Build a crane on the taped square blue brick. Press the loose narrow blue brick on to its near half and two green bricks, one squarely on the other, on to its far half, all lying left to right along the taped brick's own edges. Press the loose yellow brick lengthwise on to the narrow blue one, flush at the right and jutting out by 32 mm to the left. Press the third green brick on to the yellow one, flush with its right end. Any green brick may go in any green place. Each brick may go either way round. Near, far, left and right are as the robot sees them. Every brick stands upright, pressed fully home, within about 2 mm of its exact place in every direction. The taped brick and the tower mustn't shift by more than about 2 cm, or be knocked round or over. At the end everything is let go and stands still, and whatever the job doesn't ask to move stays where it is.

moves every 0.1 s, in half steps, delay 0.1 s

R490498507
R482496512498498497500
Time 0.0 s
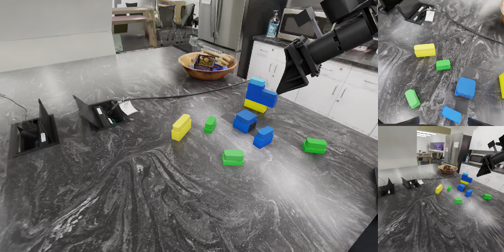C536 R567560384434563541555502584074

R462510523498498494500
R449532532495496489500
R446562534492494484500
R444572538492492481500
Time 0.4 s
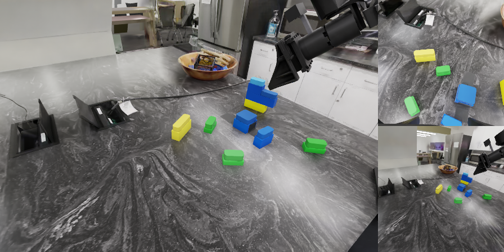C536 R561559387435564541555502584074

R443566536492490484500
R439558539493490486500
R438554540494490487500
R438560540494488487500
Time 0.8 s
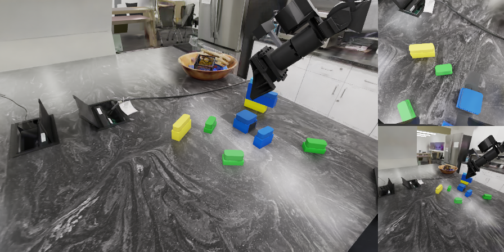C536 R552569393440571536552501585074

R456550527495490489500
R457554526492490488500
R456556527491490487500
R446562534490488485500
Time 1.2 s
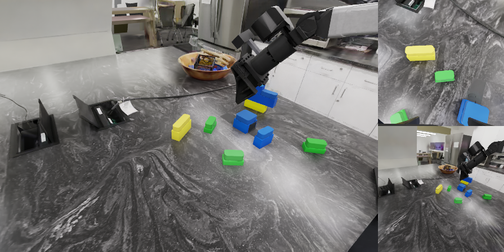C536 R543575399442574533550500587074

R466562521489490483500
R472572516487490480500
R474574515485490478500
R462576526487488480500
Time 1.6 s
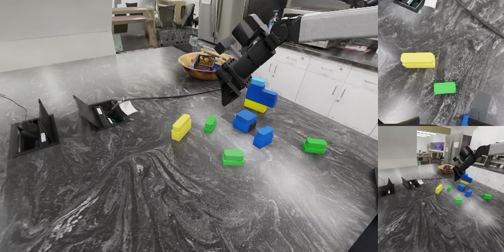C536 R534581405444577530547500588074

R475570517487490480500
R487574509487492480500
R493568504487492480500
R492564506488492482500
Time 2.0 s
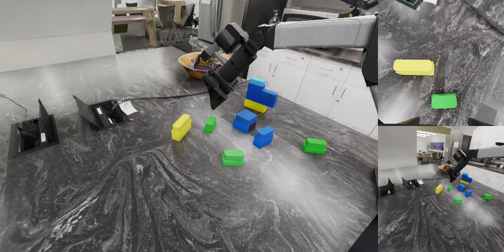C536 R526588410446580526544500590074

R492562506489492483500
R500560500489494483500
R507558496487494485500
R508554494488494486500
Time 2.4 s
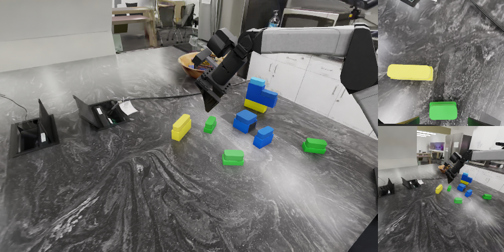C536 R522592412448582525543500590074

R508552494489496488500
R509552496489496488500
R508552497491496490500
R508552497492496488500
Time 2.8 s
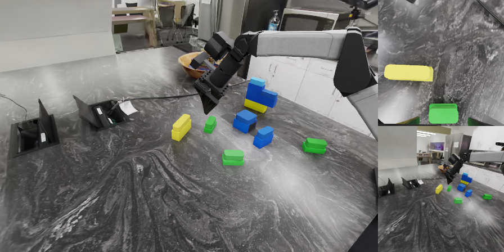C536 R521595413449583523542501591074

R511548495492496488500
R510542493493496490500
R510536493493496490500
R510534493492496491500
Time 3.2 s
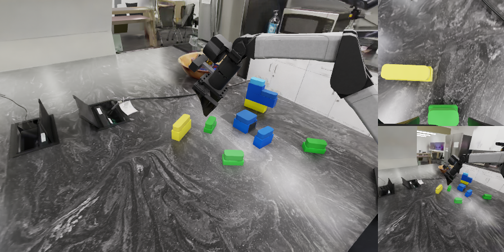C536 R521596413450583523542501591074

R510534493492496491500
R512536492492496491500
R514536493493498490500
R513526494494498492500
